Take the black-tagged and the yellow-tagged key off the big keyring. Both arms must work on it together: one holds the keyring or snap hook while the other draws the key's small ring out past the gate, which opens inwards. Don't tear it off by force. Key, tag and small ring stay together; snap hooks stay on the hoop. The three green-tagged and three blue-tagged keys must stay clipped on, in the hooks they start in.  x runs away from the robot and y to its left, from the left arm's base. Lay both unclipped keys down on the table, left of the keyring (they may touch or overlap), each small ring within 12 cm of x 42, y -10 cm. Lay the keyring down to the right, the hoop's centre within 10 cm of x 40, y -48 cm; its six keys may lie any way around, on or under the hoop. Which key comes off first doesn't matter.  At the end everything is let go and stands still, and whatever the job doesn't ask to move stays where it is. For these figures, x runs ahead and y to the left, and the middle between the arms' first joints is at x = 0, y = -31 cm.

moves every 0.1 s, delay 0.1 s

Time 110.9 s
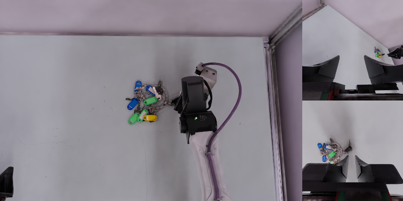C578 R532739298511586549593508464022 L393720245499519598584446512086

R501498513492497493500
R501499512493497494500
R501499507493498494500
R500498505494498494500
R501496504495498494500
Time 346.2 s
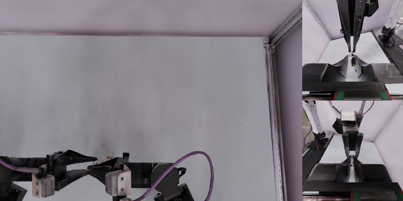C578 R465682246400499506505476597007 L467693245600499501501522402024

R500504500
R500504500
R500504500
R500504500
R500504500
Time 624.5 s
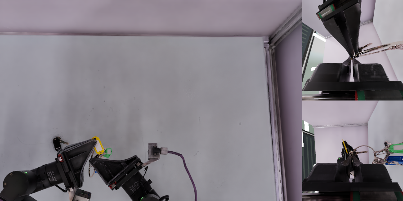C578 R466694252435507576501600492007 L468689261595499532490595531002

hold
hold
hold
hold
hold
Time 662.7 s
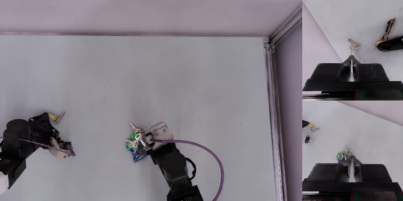C578 R505723271466547582592498540007 L416747286534573559466568435002

R519546500495497499500 L501509495498504500499
R517544499495497500500 L501508495498504500499
R514539498496497500500 L501508495498504500499
R512535497497497501500 L501509495498504500499
R509531494496498500500 L500508495498503500499
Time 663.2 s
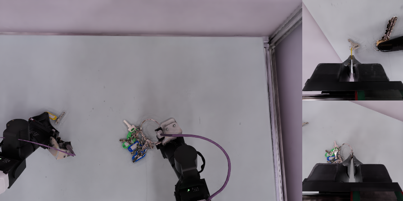C578 R512735276466546582591496540007 L416748286535573559465568436002

R508530492496498500500 L499507496
R507529491495498500500 L499504497
R508529491495498500500
R508529490494499500500
R508529489494499500500
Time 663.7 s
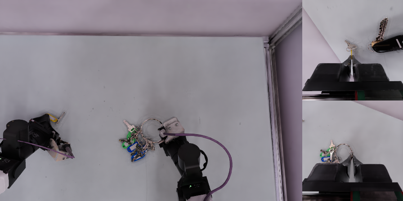C578 R514738278465545582591496541007 L416750285536574557464567435002

R507527489494499500500
R507528489494499500500
R507527489494499500500
R506525488494499500500
R506522488494499500500
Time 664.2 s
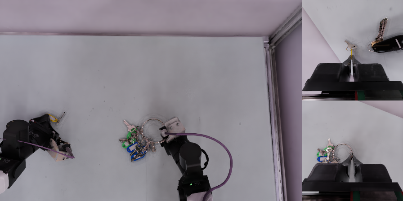C578 R515742278465545582591496542007 L416750285536574557464567435002

R505520487494500500500
R505520487493500500500
R505520487493500500500
R505520487493500500500
R504519488494500500500
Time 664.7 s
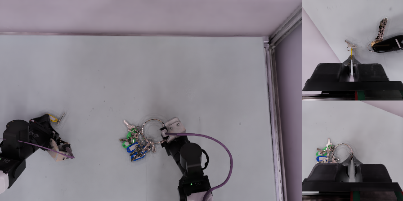C578 R515743278464545582591495542007 L416750285536574556464567435002

R503514491495500500500
R501508495497499501500
R500502498
hold
hold
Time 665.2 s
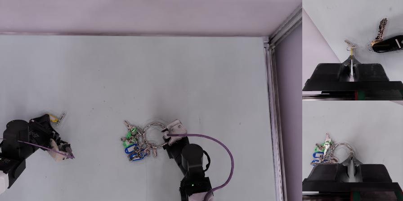C578 R517747275464549580591498542007 L416750285536574556464567435002

hold
hold
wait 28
R500501500500500500490
R500503501
R500505500 L500499500500500500514
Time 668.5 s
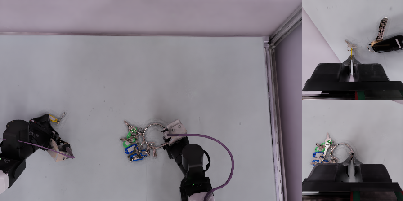C578 R517747275464549579590498543007 L416750285536574557464567435002

R500506500 L500498501500500500507
R500505501500500500522 L500498500500500500509
R500503501501501500522 L500498500
R500500502501500500519 L499496499
R500499503 L499494497
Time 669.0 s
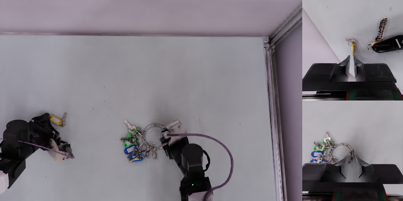C578 R517749274464550578590499543027 L416750285536574557464567435011

R501495500 L497490495500500500508
R503492496 L495487492500500500508
R506485490 L492480487500500500514
R509476484 L490477483500500500509
R511462480503500500517 L486470476499501500523
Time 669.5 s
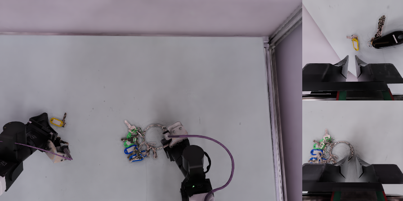C578 R518750272464552578591499542027 L414747283536573558464568436024

R511454477503499500518 L484465471498501500518
R513453471502499499513 L482460465498502500512
R514456465 L482458460497503500500
R514461461497498499500 L483461456496504500500
R514465460495498499500 L484465455494505501500
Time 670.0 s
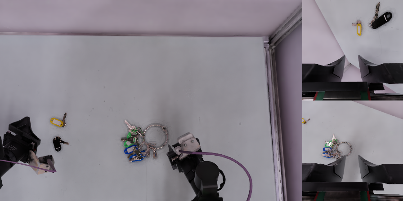C578 R523730265465545582591497540044 L406729275534570562467571438045

R511473464494498499500 L488475458493505501500
R508476469494497499500 L491482463492506501500
R503483481495497499500 L497492475493506500500
R500485491498497500500 L501497485494505500500
R498488498 L505497493496505499500
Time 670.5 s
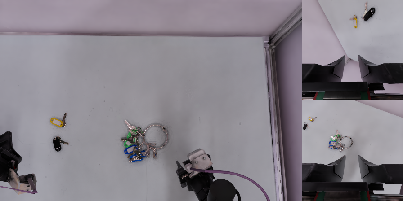C578 R528721253465549580591499540044 L400720263533573560466568435045

R499488501 L506495498498505499500
R499486503503498499500 L506492500500505499500
R499485504503499499500 L506491501501504499500
R499485504504499499500 L505492502501503499500
R499488503503499500500 L503496501
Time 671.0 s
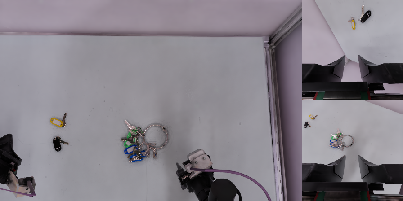C578 R528721252465551578591500541044 L401719262535574557465567435045

R499494501 L502498500
R499498500
hold
hold
hold
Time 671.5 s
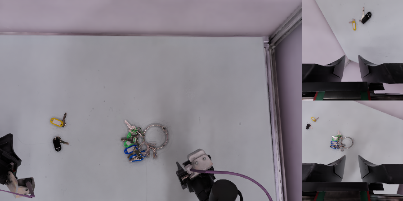C578 R528718253464549579591499542044 L401718262536574557464567435045

hold
hold
hold
hold
hold
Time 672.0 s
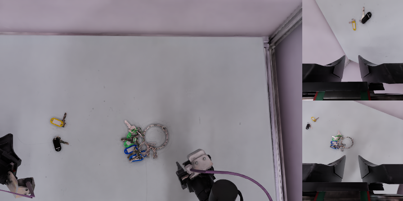C578 R528718253464549579591499542044 L401718262536574557464567435045

hold
hold
hold
hold
hold
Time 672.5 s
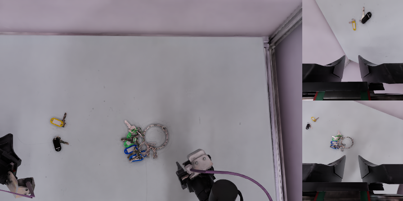C578 R528718253464549579591499542044 L401718262536574557464567435045

done
